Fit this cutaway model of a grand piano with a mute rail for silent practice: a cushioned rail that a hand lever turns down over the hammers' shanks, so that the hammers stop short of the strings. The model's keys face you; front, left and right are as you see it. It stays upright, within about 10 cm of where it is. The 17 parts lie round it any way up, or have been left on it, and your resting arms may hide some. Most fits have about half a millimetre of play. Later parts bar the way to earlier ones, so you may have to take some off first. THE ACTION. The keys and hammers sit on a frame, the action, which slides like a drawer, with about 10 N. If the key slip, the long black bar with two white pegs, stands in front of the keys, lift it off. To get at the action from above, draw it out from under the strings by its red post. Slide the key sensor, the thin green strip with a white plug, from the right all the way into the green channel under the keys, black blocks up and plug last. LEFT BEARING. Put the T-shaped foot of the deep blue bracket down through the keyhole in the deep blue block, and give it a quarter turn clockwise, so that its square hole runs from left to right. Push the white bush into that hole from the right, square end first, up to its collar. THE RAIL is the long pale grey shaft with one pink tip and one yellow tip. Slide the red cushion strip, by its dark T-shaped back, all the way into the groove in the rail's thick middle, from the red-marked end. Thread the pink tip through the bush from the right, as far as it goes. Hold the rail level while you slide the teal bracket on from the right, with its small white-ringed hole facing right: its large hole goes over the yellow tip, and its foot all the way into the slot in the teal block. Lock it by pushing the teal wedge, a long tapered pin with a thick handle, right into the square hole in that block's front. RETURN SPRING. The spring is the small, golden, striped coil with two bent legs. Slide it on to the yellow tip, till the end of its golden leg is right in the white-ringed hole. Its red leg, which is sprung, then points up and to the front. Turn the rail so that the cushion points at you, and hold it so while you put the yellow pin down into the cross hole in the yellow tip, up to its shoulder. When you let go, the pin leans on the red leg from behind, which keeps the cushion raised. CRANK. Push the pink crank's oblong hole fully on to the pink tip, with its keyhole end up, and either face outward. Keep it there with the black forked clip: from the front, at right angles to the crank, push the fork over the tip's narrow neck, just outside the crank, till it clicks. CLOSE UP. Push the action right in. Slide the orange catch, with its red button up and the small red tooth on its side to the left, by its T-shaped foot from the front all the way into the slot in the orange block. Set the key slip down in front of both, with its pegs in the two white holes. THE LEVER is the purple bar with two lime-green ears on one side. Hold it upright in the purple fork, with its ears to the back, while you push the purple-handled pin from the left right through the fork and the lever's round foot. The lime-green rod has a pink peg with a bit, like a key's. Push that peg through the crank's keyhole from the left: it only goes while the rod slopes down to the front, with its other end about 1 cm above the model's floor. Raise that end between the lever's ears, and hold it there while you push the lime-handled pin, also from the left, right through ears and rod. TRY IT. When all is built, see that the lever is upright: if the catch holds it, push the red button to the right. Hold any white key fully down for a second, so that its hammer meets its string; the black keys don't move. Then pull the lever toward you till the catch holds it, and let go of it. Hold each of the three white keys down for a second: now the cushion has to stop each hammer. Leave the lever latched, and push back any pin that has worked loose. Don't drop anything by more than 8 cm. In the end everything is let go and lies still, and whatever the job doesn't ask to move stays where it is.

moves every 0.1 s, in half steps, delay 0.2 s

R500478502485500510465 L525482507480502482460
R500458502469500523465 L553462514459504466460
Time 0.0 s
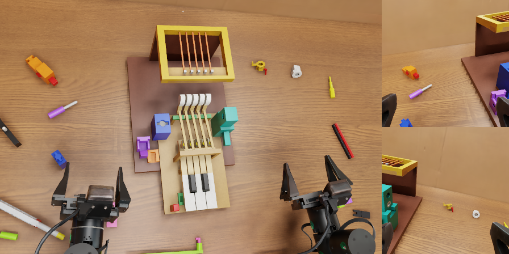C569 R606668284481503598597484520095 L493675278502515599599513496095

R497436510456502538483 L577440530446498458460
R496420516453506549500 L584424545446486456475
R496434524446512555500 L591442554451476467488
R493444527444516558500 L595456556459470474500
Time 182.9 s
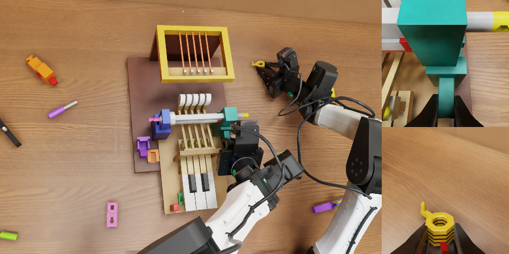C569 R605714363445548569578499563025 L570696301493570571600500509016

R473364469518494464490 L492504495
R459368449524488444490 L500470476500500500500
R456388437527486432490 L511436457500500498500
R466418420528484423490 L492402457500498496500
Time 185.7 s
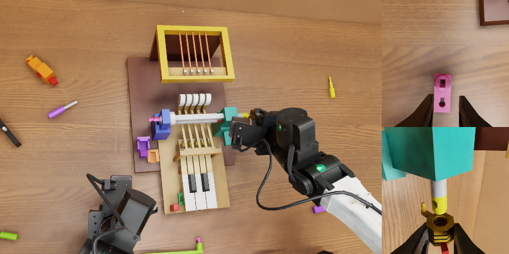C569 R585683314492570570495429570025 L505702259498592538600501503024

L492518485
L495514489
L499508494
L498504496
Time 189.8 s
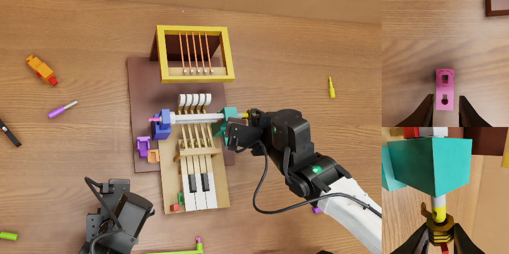C569 R583683313492570571495428569024 L504704257498593536600501503024

R504500498
R504500498
hold
hold
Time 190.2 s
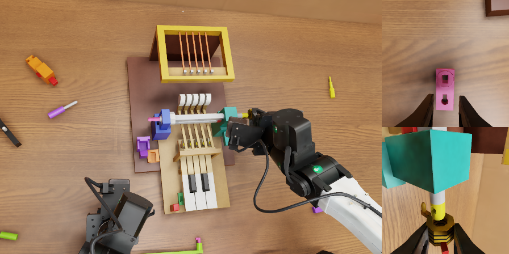C569 R584683314492570571495428570024 L504704257498593536600501503024

hold
hold
hold
R502502496
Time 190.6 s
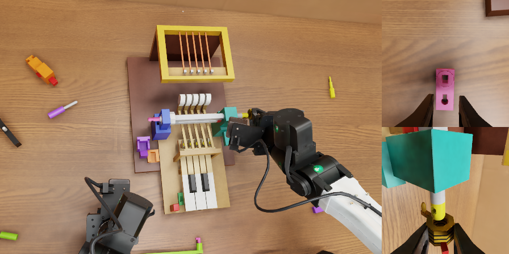C569 R583683314491570571494428569024 L504704257498593536600501503024

R502504496
R502506496
R502506496
R502506496
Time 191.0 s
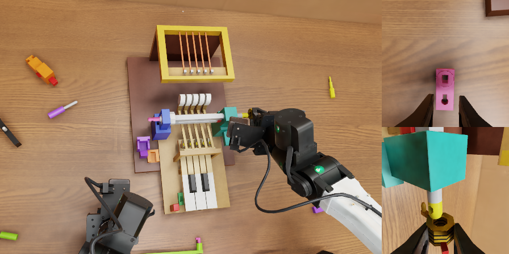C569 R583682314491569572495428569024 L504704257498593536600501503023

R500504498
hold
hold
hold
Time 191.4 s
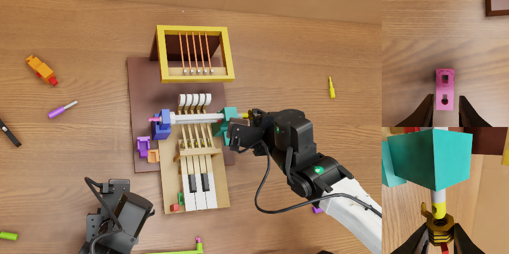C569 R584683313491570571494428569024 L504704257498593536600501503023

R496502500502498500490
R490502499
R490502497
R494500497
R494500497
R494500499
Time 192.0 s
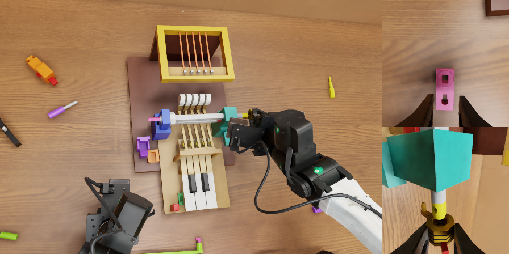C569 R584683313491569572495428569024 L504704257498593536600501503023

R494500499
R494500499
R494500499
R494500499
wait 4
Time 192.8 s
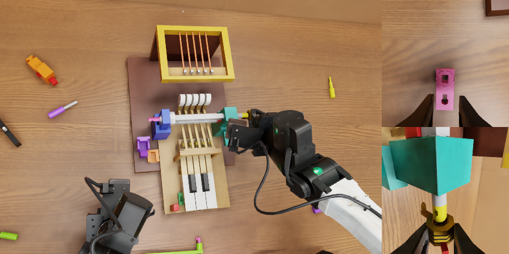C569 R583683313490569572494428569024 L504704257498593536600501503023

R496500500
R490502499
R486500499
R488500501
R488500503
R484502502
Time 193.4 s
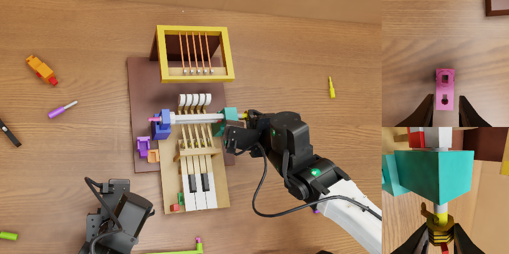C569 R581683312490569572493427568024 L504704257498593536600501503023

R480502502
R478500502
R482500502
R484500502
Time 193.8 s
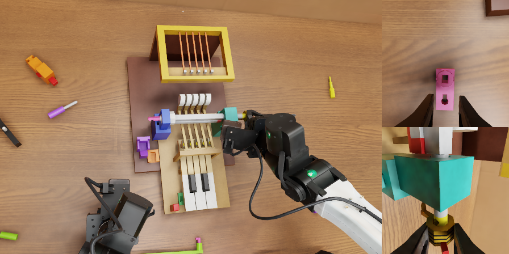C569 R580683312492568573494427568024 L504704257498593536600501503023

R487500505
R487500505
R488500503
R488500503
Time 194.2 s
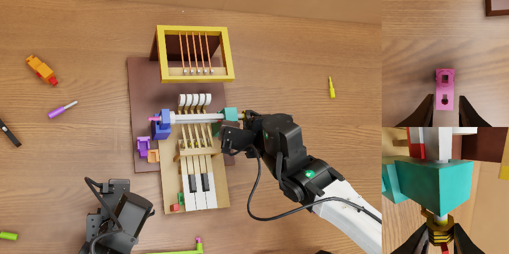C569 R579683312492568573494427568024 L504704257498593536600501503023

R492500503
R496500504
R496498502
hold
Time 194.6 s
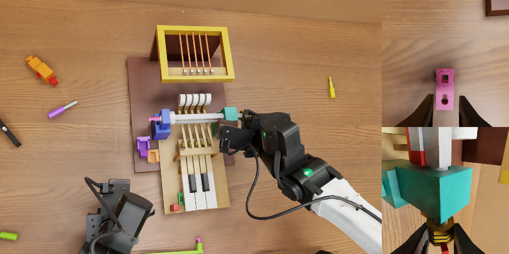C569 R578683312491568572494427568024 L504704257498593536600501503023

hold
hold
hold
R496500502498500500490
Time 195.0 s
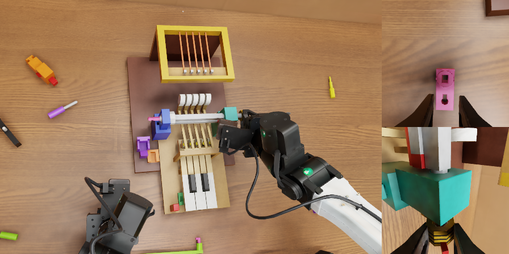C569 R578683312491569572494428569024 L504704257498593536600501503023

R490500501498498500490
R490500499
R494500499
hold
hold
